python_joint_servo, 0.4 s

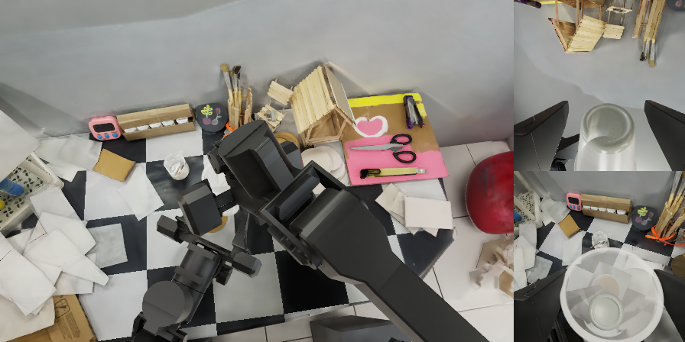R joints 37 89 90 -47 -1 17, 341 29 265, 56 43 -71, 42 -88 -21, 73. L joints -32 75 15 60 0 175, 311 34 182, 85 -53 0, 53 84 -9, 66. Camera 149 4 750, 37 -5 -93, -13 -99 0
right.servo_j([0.640, 1.554, 1.578, -0.812, -0.010, 0.289])
right.gripper.move(0.073)
left.servo_j([-0.567, 1.305, 0.267, 1.039, 0.001, 3.052])
left.gripper.move(0.066)

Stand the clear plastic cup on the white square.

right.servo_j([0.631, 1.577, 1.645, -0.858, -0.017, 0.283])
right.gripper.move(0.072)
left.gripper.move(0.068)
